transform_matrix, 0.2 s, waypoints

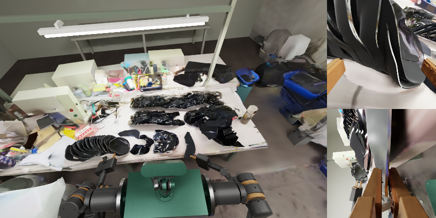R 345 -232 19, 56 77 -32, -22 -23 -95, 5. L 358 430 90, 94 1 -35, 13 -94 33, 72. Camera -128 -4 1213, 65 -1 -76, -4 -100 -2
right matrix: 0.801 -0.221 0.557 0.345 -0.598 -0.233 0.767 -0.232 -0.040 -0.947 -0.319 0.019; gripper: 0.005
left matrix: 0.324 0.132 0.937 0.358 0.351 -0.936 0.011 0.430 0.878 0.326 -0.350 0.090; gripper: 0.072

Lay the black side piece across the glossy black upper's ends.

right matrix: 0.802 -0.220 0.555 0.345 -0.596 -0.236 0.768 -0.232 -0.038 -0.946 -0.321 0.030; gripper: 0.000
left matrix: 0.325 0.133 0.937 0.358 0.352 -0.936 0.011 0.431 0.878 0.326 -0.350 0.090
